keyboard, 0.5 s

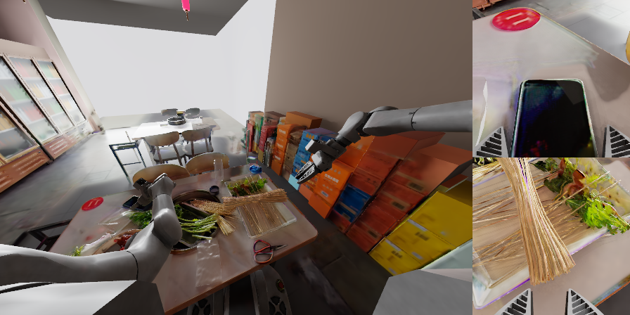R 325 444 526, -46 88 8, 18 1 98, 31. L -587 645 547, -74 64 21, 27 0 96, 89. Base. Camera 664, 0 51 86, 100 0 0

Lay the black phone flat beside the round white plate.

R> z2 L> a1 f2 x5
